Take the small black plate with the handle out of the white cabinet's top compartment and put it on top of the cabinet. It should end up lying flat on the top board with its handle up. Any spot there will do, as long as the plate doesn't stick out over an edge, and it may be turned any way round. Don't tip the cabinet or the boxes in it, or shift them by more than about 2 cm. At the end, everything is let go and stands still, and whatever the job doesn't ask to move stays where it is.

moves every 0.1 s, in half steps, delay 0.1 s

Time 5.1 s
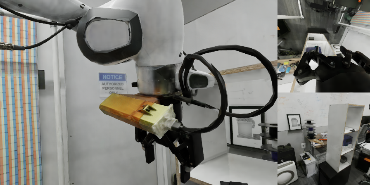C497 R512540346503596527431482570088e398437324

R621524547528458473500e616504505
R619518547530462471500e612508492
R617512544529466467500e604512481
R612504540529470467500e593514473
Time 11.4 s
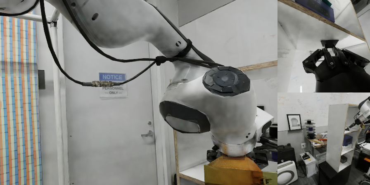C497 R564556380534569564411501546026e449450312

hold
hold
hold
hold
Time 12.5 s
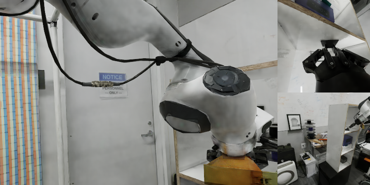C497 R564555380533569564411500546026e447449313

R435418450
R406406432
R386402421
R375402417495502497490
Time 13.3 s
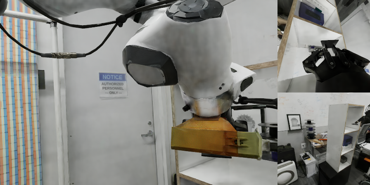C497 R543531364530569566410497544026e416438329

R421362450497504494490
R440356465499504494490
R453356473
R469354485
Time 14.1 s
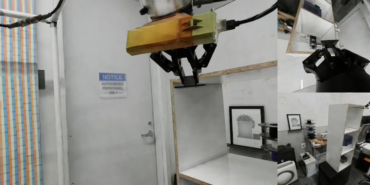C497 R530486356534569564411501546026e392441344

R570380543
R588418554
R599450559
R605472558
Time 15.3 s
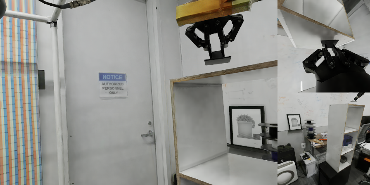C497 R557474377533572561412501547026e416438330

R546508521508498497490
R535510515506498497490
R528514512
R523514515
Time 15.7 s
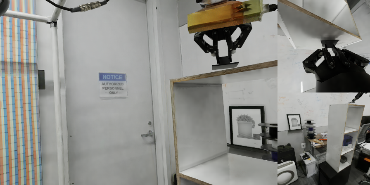C497 R562477378532571562411500546026e421438326

R521512515505500495490
R518506511503500495490
R516510510
R511514508
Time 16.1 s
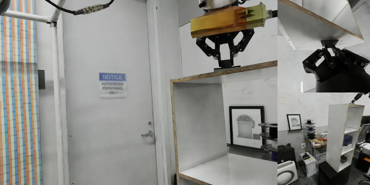C497 R563479379532571563411500546026e423438325

R511518506
R511518506
R511512506
R511506506503500495490
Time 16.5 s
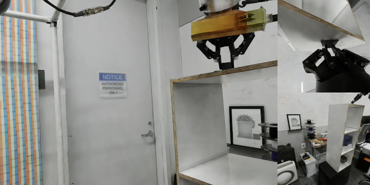C497 R563481379532571563411499546026e423439325

R509506507503498495490
R509506507
R507506505
R505504503
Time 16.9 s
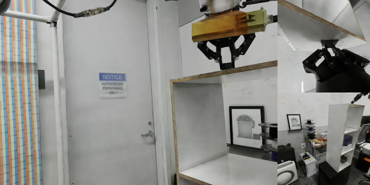C497 R564481380533570563412500547026e424439325

R503506504
R500506502
R500506502
R498506500
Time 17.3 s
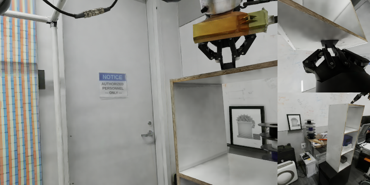C497 R564481380534570564411501546026e424439325

R498502500500500500524
R498500500500500500524
R498498500500500500534
R500492500500500500527
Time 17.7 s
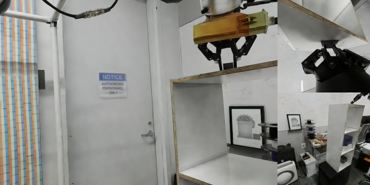C497 R564482380533570564411500546037e424439324

R494474487500500498525
R488458474500500498517
R478434455500500498519
R466412443500500500511
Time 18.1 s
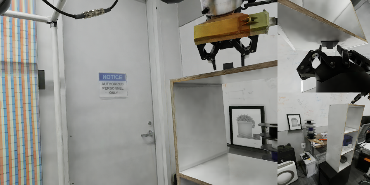C497 R565481379534569564411501546067e424439325

R458406442500500500517
R457408446500500500509
R462432466500498500507
R469454483
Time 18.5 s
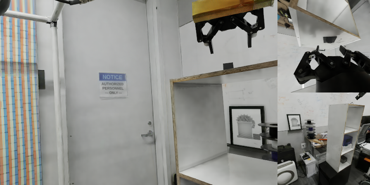C497 R562471371535569564412501547085e421438326

R475472494
R477478498
R479480497
R483480497
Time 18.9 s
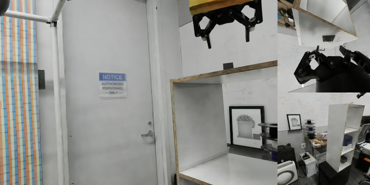C497 R560468370534569564411501546084e419438327

R489484496
R494492499
hold
hold
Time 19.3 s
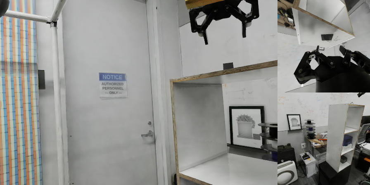C497 R558466369534569564411501546084e418438328

R502504500
R502504500
R502504500
R502504500
R502504500
R502504500
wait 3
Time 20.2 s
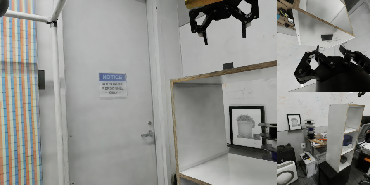C497 R558467369534569564411501546084e418438328

hold
hold
hold
hold
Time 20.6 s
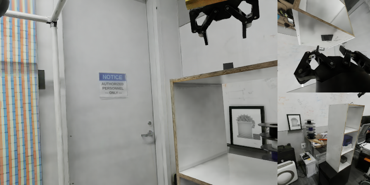C497 R558467369533569564411501546084e418438328

hold
hold
hold
hold
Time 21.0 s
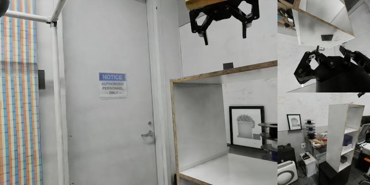C497 R558467369533569564411501546084e418438328

hold
hold
hold
hold
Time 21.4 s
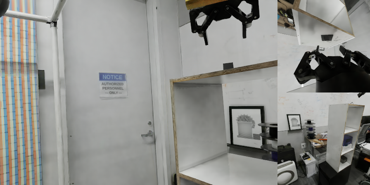C497 R558467369533569564411501546084e418438328

done
